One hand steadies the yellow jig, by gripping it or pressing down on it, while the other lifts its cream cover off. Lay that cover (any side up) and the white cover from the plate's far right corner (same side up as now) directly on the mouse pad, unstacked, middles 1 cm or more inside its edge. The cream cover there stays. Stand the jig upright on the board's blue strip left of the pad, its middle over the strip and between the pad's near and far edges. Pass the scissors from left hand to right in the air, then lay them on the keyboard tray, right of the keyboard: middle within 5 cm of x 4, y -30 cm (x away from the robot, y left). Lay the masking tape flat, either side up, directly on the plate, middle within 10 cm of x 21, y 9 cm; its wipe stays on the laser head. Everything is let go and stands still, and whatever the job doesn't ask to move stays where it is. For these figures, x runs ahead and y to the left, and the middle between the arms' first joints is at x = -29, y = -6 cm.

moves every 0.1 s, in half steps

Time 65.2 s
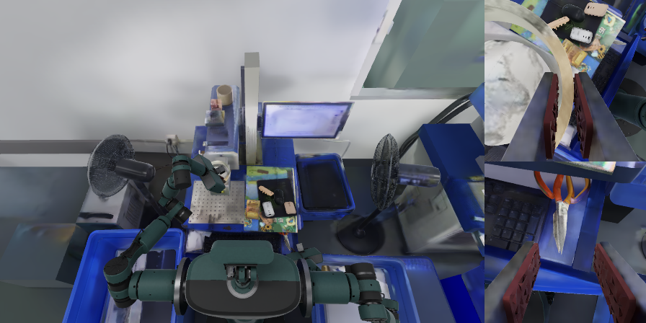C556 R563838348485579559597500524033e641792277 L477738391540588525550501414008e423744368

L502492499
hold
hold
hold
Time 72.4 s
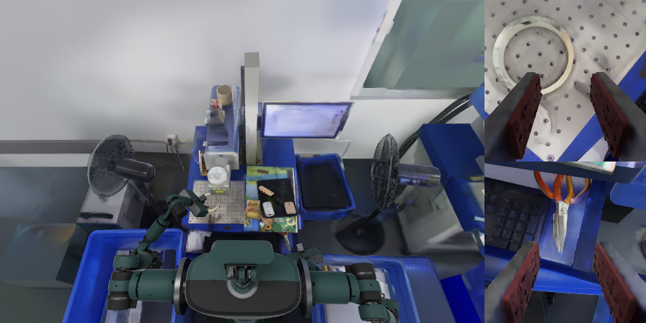C556 R563838348485579559597500524033e641792277 L448815398535588531564501423029e386797330

hold
hold
hold
hold
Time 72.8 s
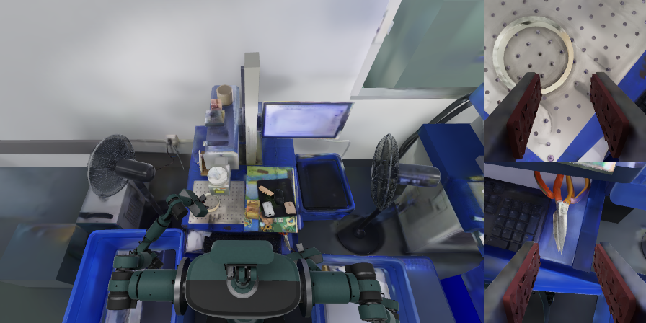C556 R563838348485579559597500524033e641792277 L448815398535588531564501423029e386797330

done
